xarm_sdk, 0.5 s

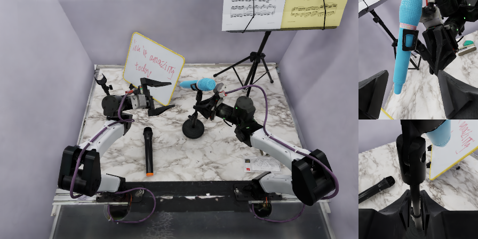R 307 -39 243, 51 86 -1, 86 -51 -2, 12. L 288 73 342, 7 -97 21, -84 -17 -51, 75. Camera -165 35 949, 50 0 -87, -1 -100 -1
right.set_servo_cartesian([307.3, -39.1, 242.7, -121.6, -88.4, 1.2])
right.set_gripper_position(116)
left.set_servo_cartesian([287.8, 73.0, 342.0, -67.2, -56.4, 164.6])
left.set_gripper_position(750)

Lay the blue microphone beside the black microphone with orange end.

right.set_servo_cartesian([302.5, -44.0, 205.2, -152.5, -84.5, 31.9])
right.set_gripper_position(0)
left.set_servo_cartesian([287.2, 25.7, 365.9, -72.4, -52.7, 160.8])
left.set_gripper_position(761)
